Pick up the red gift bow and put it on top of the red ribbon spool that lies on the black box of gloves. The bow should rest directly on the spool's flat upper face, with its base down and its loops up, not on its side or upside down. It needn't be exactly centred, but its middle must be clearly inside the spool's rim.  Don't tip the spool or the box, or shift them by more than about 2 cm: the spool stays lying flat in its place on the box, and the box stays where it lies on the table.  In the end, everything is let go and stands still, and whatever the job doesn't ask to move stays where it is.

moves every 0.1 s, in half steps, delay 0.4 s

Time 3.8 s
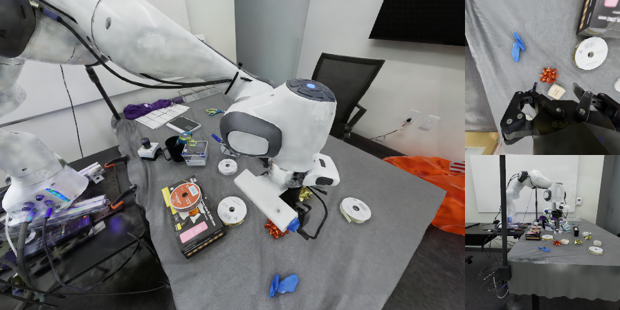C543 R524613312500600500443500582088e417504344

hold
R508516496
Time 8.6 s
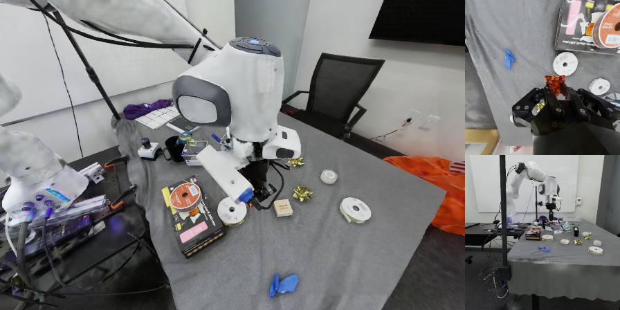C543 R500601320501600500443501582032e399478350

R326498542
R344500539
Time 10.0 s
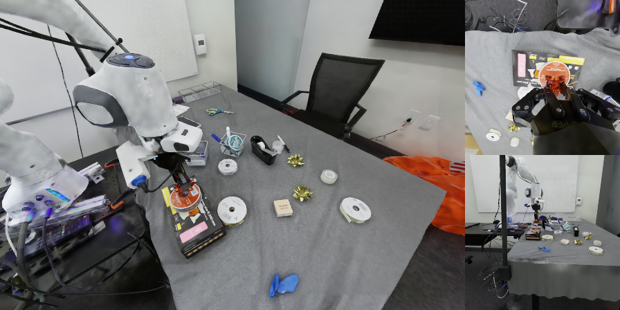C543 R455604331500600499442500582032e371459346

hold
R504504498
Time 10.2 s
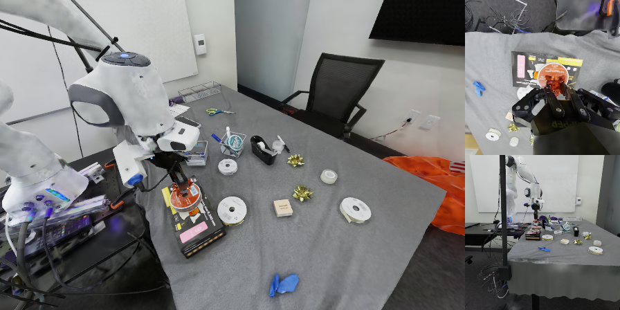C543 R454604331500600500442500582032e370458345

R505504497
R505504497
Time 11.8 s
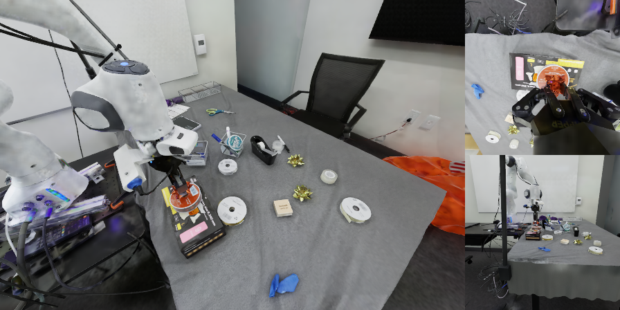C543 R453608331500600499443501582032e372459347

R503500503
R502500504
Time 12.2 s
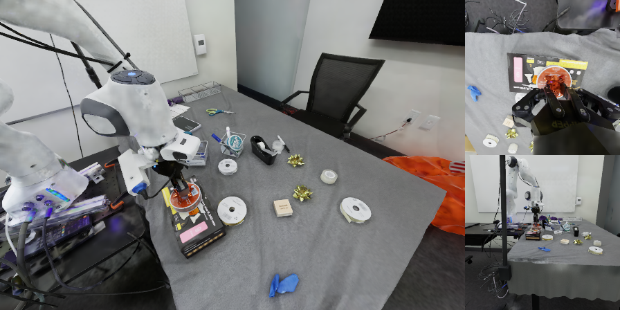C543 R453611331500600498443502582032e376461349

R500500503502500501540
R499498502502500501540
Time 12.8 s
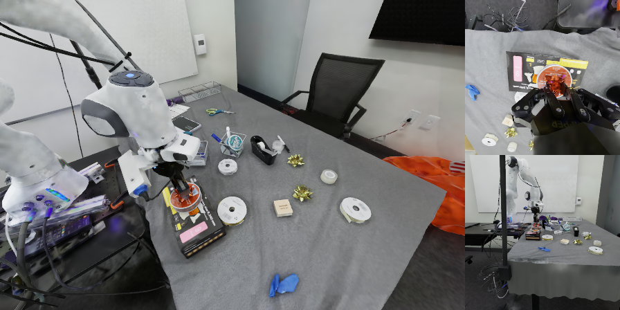C543 R453611331500600500442500582039e376461348

R497500500499500502517
R497500500499500502508
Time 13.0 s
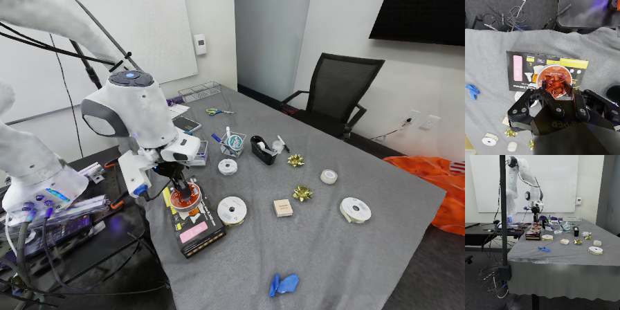C543 R454611331501600500442500582062e376461348

hold
hold
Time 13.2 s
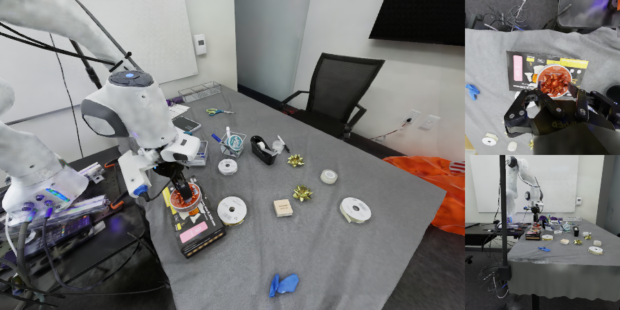C543 R454611331501600500442500582080e376461348

hold
hold
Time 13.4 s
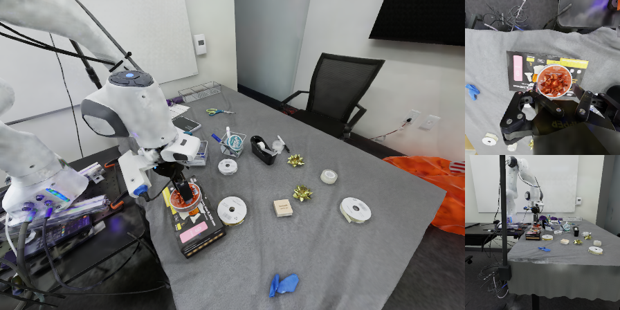C543 R454611331501600500442500582088e376461348

hold
hold
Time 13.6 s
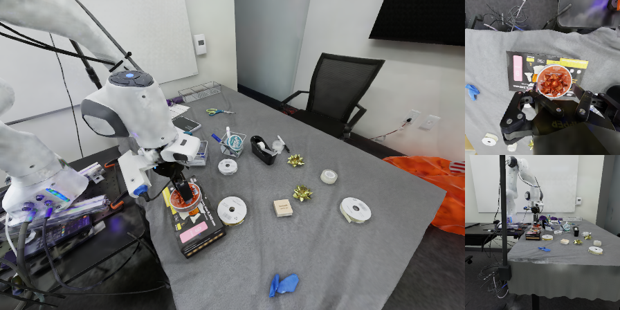C543 R453611331500600500442500582088e376461348

hold
R500482500
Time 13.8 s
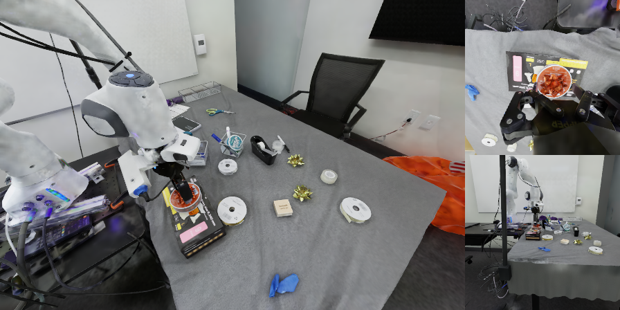C543 R453611331500600500442500581088e376461348

R500466500
R500438500
R499414504
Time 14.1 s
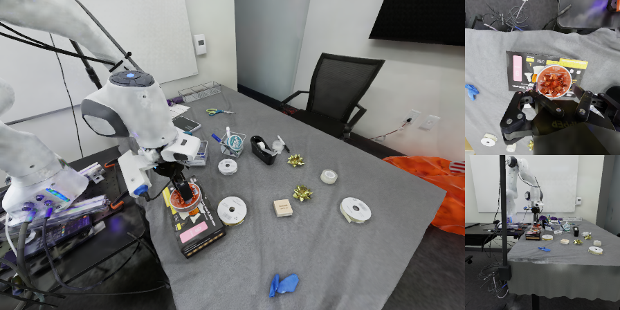C543 R453611331500600500442500581088e376461348

R496396507505502497500
R492388509507502498500
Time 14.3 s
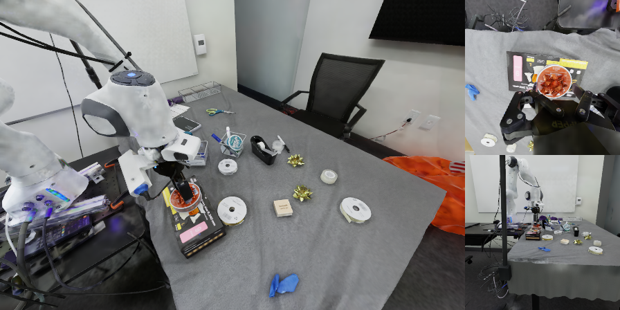C543 R453611331500600499442501581088e376461348

R489398509507502498500
R488410511505502497500
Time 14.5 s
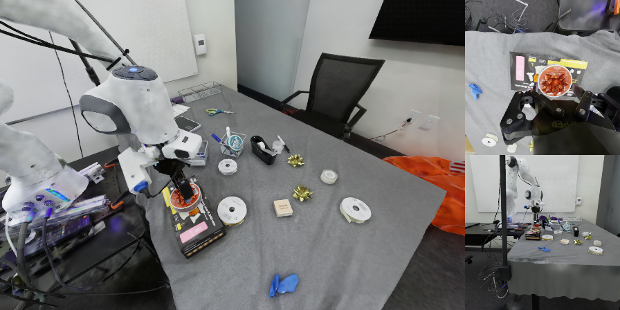C543 R454608330499600497442501581088e374460348

R491440511505502497500
R491466511
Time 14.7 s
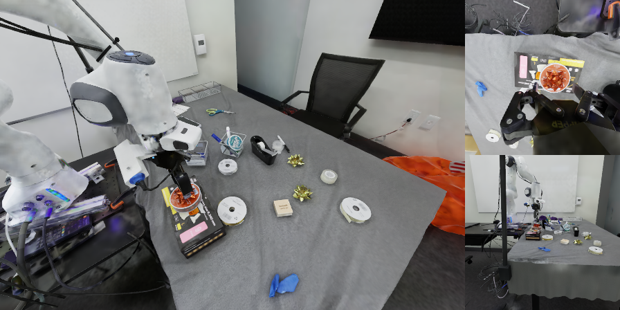C543 R455602330499600497442502581088e369458345

R491484508
R491494505
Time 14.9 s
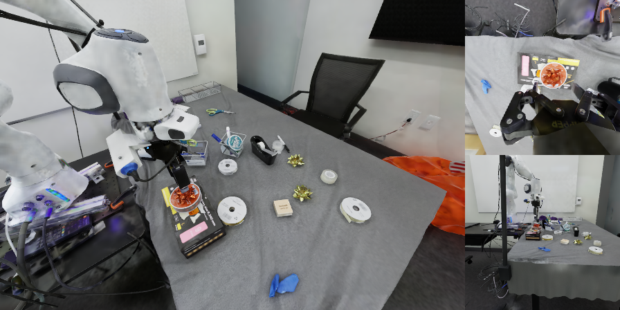C543 R454593330499600498442501582088e362456341

R491496505
R491496505
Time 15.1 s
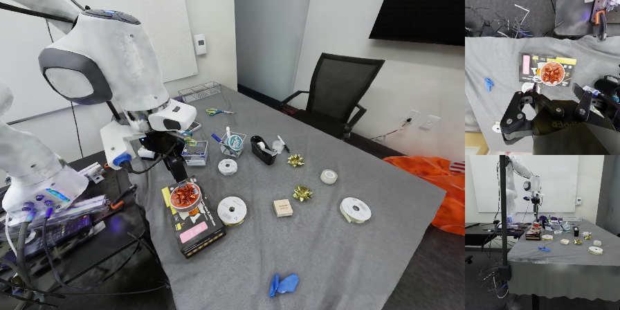C543 R454590330499600499442501582088e360455340

R491496505
R493496505
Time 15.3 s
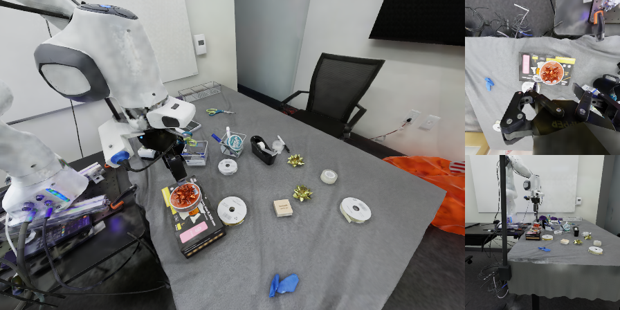C543 R454589330499600499443500582088e359455340

R495496503
R497496503
hold
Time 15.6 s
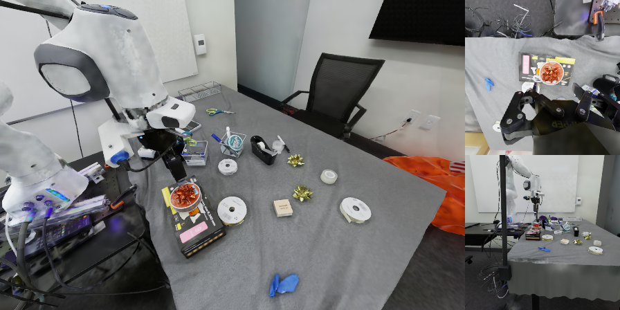C543 R454589331499600499443500582088e358455339

hold
hold
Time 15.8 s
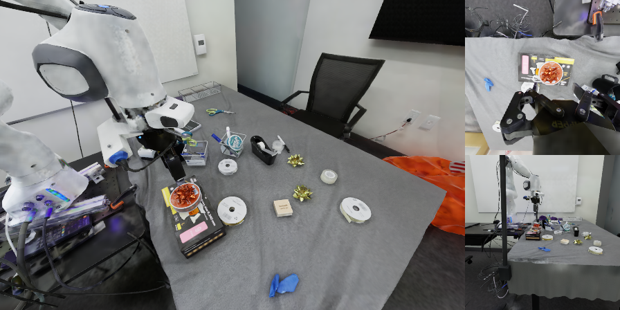C543 R453589331499600500443500582088e358455339

R503502497
R503502497
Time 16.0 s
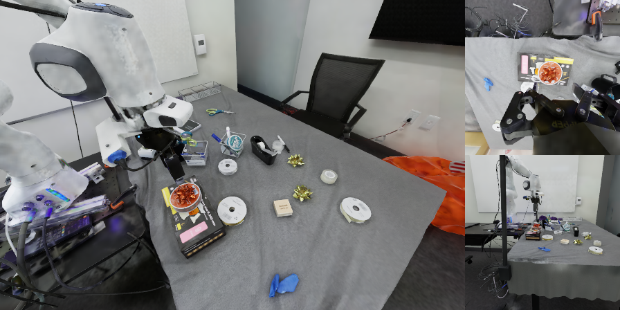C543 R453589331500600500443500582088e357455339

R503502497
R503502497
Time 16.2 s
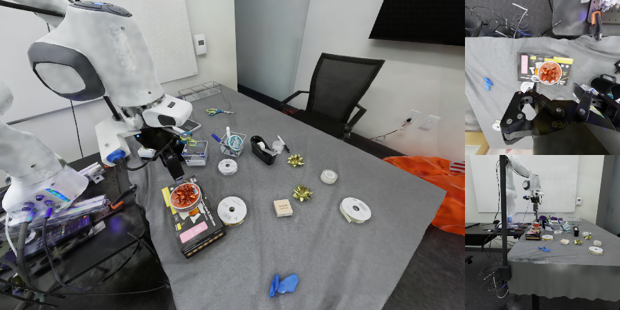C543 R453588331500600500443500582088e356455339

R503502497
R503502497
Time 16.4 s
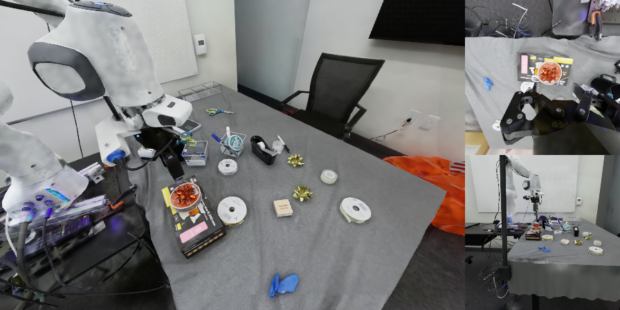C543 R453588331500600500443500582088e356455338

R503502497
R504502498
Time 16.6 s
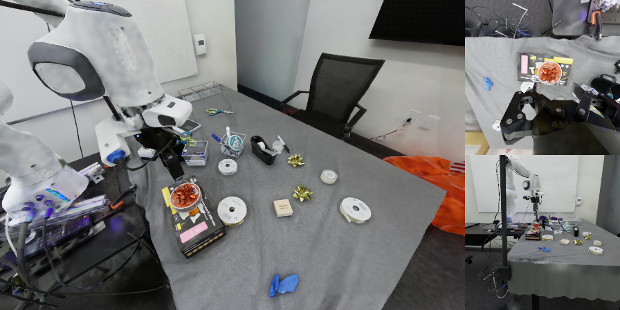C543 R453588331500600500443500582088e356455338

hold
hold
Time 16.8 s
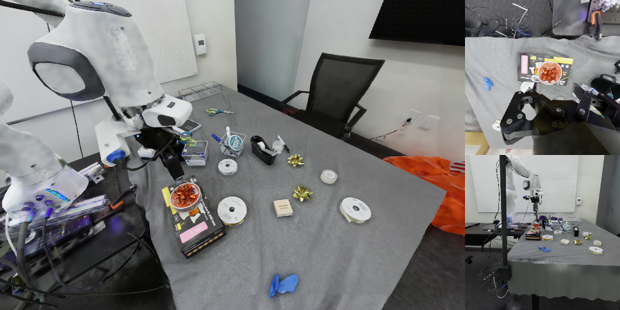C543 R453588331500600500443500582088e356455338

hold
hold
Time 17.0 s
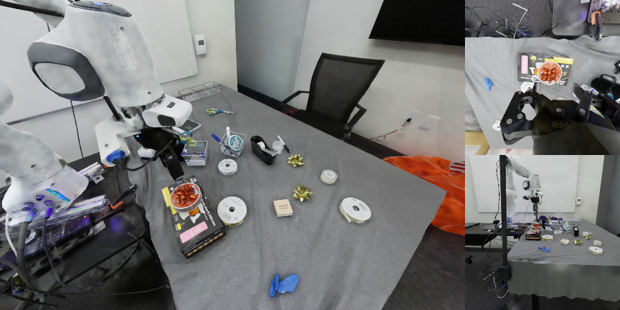C543 R453588331500600500443500582088e356455338

hold
hold
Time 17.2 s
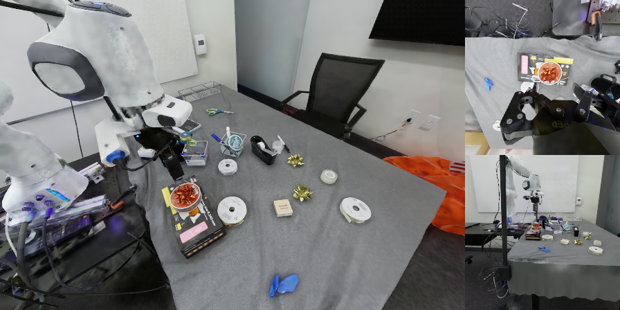C543 R453588331500600500443500582088e356455338

hold
hold
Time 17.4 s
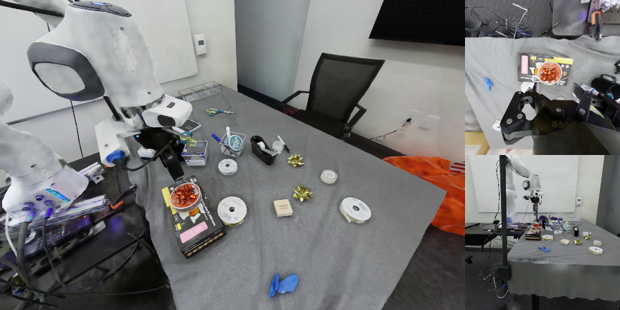C543 R453588331500600500443500582088e356455338

done
